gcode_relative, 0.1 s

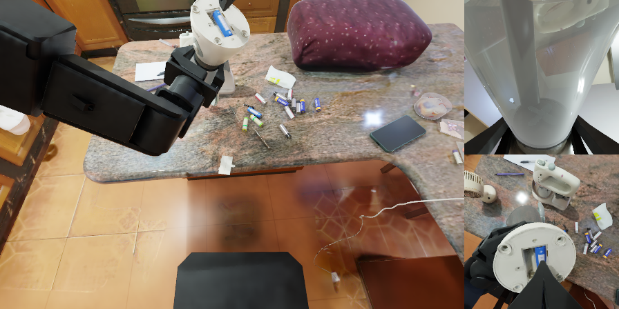R 596 40 353, 34 22 -92, 51 -86 -1, 0. L 609 77 246, 93 -37 6, 32 85 43, 58. Base. Camera 217 26 520, 49 1 -87, -1 -100 -1

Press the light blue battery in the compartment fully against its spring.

T1 G91 G1 X0.4 Y0.5 Z-2.4
T2 G91 G1 X0.0 Y0.0 Z0.0 A0.0 B0.0 C0.0 S17.8
